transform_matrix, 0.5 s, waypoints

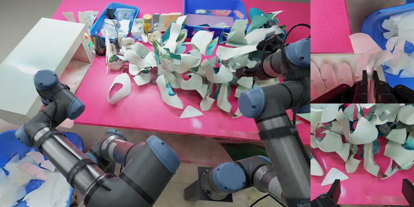R 376 -373 415, 47 -1 -88, -3 -100 0, 88. L 245 503 230, 5 33 -94, -99 15 0, 9. Camera -140 3 1012, 51 2 -86, 6 -100 1
right matrix: 0.882 -0.027 0.471 0.376 -0.025 -1.000 -0.011 -0.373 0.471 -0.002 -0.882 0.415; gripper: 0.088
left matrix: -0.139 -0.989 0.047 0.245 -0.932 0.147 0.331 0.503 -0.335 0.002 -0.942 0.230; gripper: 0.009

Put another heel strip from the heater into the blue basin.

left matrix: -0.143 -0.989 0.036 0.127 -0.954 0.148 0.260 0.578 -0.263 0.003 -0.965 0.162; gripper: 0.000
